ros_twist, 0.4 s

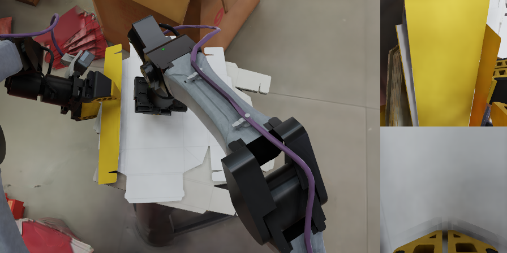R 401 116 13, 3 28 -96, 14 -95 -27, 0. L 405 215 14, 9 -84 -54, 12 -52 84, 72. Camera 118 7 700, 34 4 -94, 10 -99 0

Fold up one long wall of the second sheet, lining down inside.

right_twist: {linear: {x: -0.001, y: 0.000, z: 0.000}, angular: {x: 0.00, y: 0.00, z: 0.00}}
right_gripper: {position: 0.000}
left_twist: {linear: {x: 0.000, y: 0.001, z: -0.004}, angular: {x: 0.01, y: 0.00, z: 0.00}}
left_gripper: {position: 0.072}
